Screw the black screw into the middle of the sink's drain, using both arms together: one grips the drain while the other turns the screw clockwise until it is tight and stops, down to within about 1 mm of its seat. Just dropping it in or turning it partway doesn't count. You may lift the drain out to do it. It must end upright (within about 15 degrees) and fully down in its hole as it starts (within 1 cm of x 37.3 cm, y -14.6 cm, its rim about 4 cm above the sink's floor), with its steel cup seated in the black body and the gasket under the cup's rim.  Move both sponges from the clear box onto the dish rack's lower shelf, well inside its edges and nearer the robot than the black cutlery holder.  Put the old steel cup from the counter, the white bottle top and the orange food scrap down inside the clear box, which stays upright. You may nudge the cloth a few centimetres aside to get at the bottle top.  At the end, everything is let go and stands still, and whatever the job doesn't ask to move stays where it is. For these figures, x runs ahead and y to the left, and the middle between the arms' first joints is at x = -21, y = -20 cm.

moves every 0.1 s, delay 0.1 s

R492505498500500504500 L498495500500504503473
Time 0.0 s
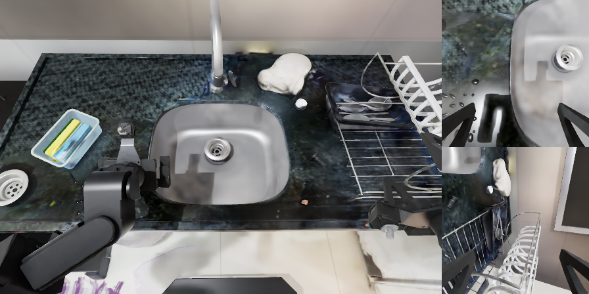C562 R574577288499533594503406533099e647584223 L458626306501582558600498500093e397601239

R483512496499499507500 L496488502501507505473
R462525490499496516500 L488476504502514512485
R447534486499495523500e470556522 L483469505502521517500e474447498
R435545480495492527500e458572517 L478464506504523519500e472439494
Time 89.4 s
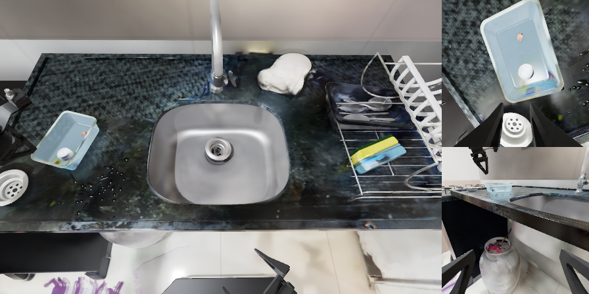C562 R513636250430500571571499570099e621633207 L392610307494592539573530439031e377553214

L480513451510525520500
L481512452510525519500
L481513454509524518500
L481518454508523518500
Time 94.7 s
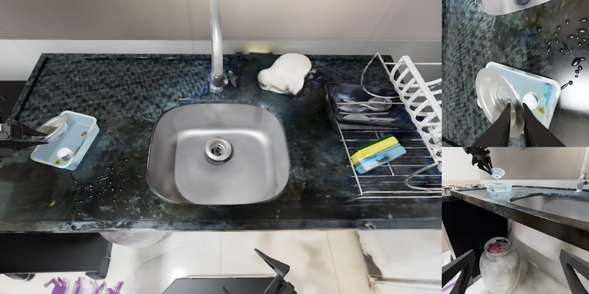C562 R513636250430500571571499570099e621633207 L407613320551578536501541409014e382554230

L495533509
L494528500
L494521499
L496512500
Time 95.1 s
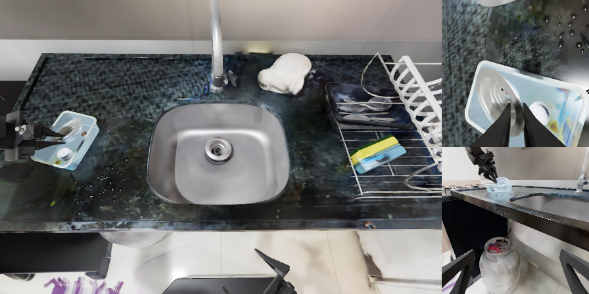C562 R513636250430500571571499570099e621633207 L406623321550579536503540408013e385557235

L498510499
L499507500
L499504500
hold
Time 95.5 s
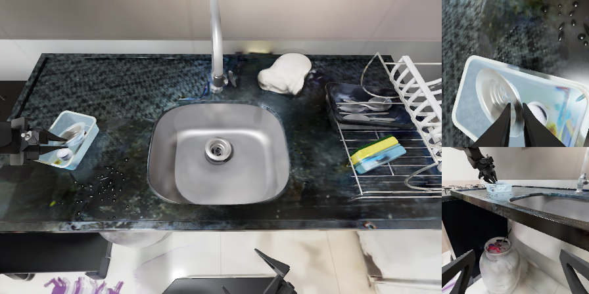C562 R513636250430500571571499570099e621633207 L405627321550579536503540408013e385558236

hold
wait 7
L500499501500500500514
L501499501500501499512
L501499501500501499510
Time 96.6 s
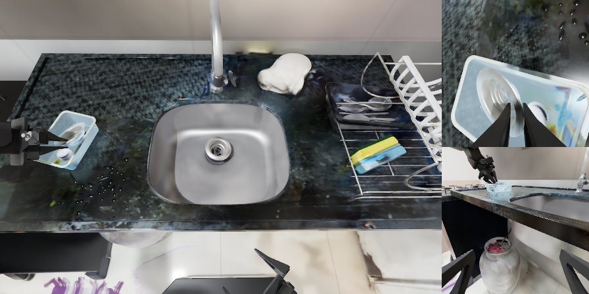C562 R513636250430500571571499570099e621633207 L405626321551578536504540408023e385558236

hold
hold
hold
L497496498
L495492497
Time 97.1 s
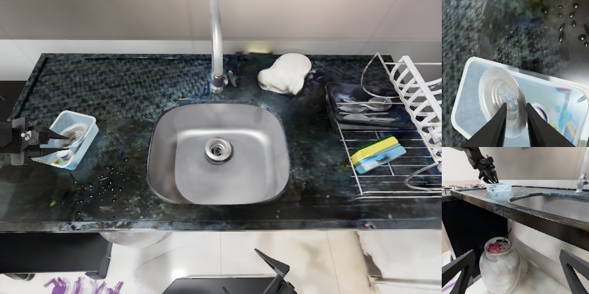C562 R513636250430500571571499570099e621633207 L405627321551578535503539408023e385558236

L491485495
L489479494
L482464489
L473452482
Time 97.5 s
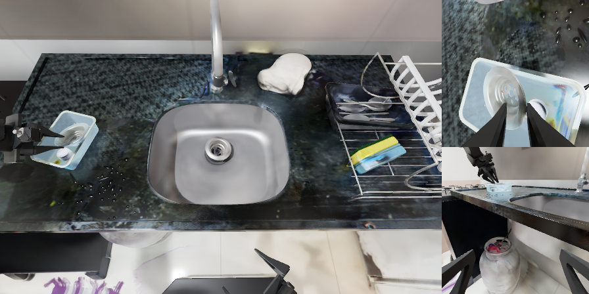C562 R513636250430500571571499570099e621633207 L402620319551579534502538407023e384555233

L483448483500488497500
L497454483498478494500
L509466483498475492500
L512476484498471490500
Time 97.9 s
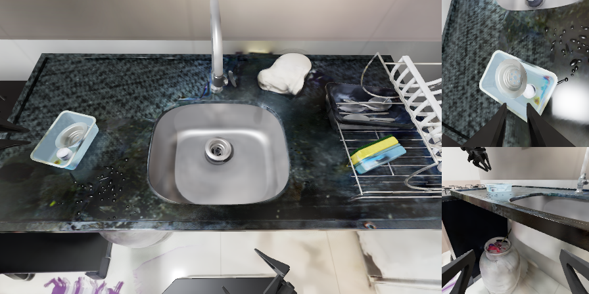C562 R513636250430500571571499570099e621633207 L401600314547575546533534412023e379551221

L512488479494471492500
L519489476492473491500
L525486477493474492500
L529480480496474491500
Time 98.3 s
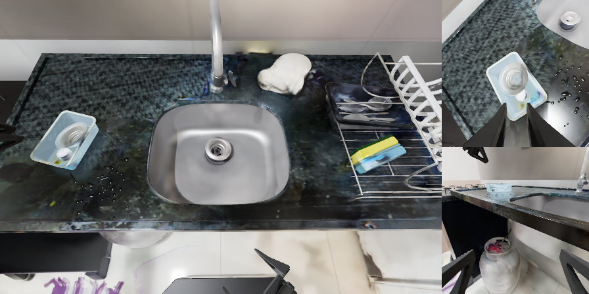C562 R513636250430500571571499570099e621633207 L402595309530575559576518437023e375551207

L531479479497475491500
L531479479497476491500
L530480483498482493500
L527479487500486494500
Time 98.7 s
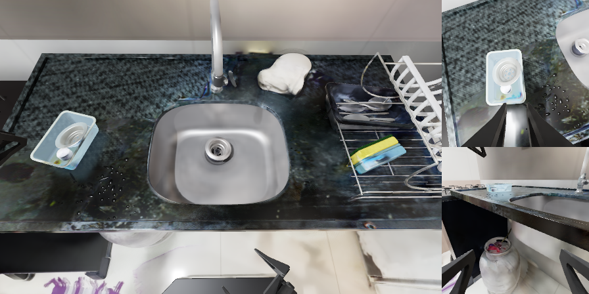C562 R513636250430500571571499570099e621633207 L410590303514578561596504473023e375551201

L519484492501491496500
L515487494501496498500
L509491498
L509491500502502499500
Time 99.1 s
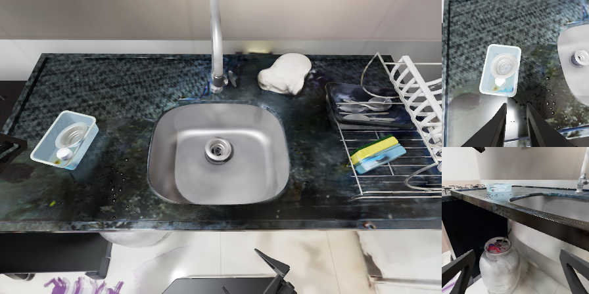C562 R513636250430500571571499570099e621633207 L412588301509578561599499486023e375551201

L507492500502502500500
L505492500
L506492500503502500500
L505492500503502500500
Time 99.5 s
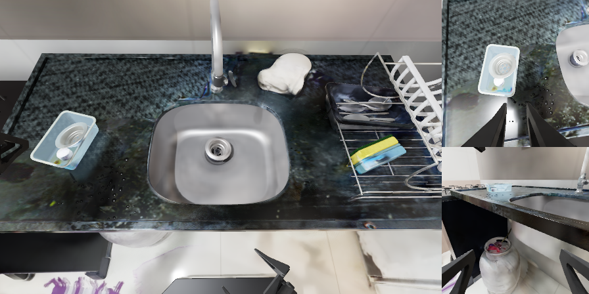C562 R513636250430500571571499570099e621633207 L413587300510578562599500485023e375551201

L503495500
L501497500
hold
hold
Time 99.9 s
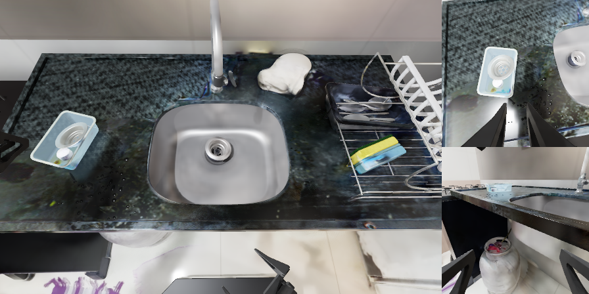C562 R513636250430500571571499570099e621633207 L414586300510578562599500484023e375551201

hold
hold
hold
hold
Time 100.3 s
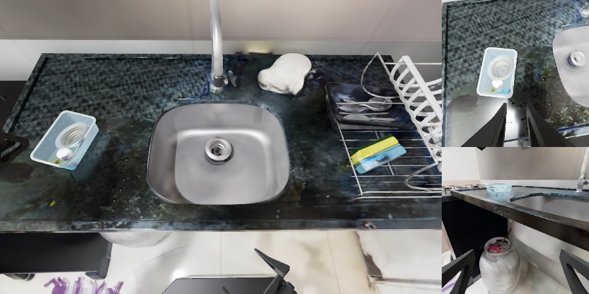C562 R513636250430500571571499570099e621633207 L414586300510577563599500484023e375551201

hold
hold
hold
hold
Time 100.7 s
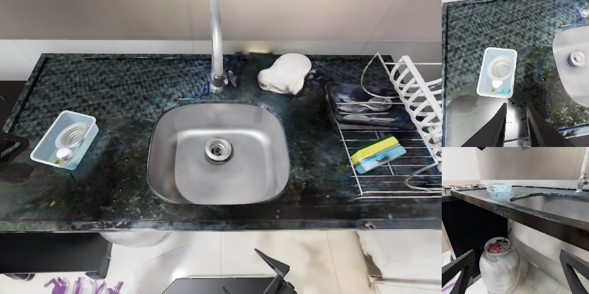C562 R513636250430500571571499570099e621633207 L414586300510577563599500484023e375551201

hold
hold
hold
hold
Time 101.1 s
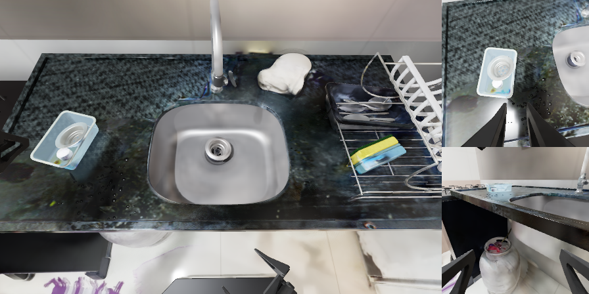C562 R513636250430500571571499570099e621633207 L414586301510577563599500484023e375551201

done
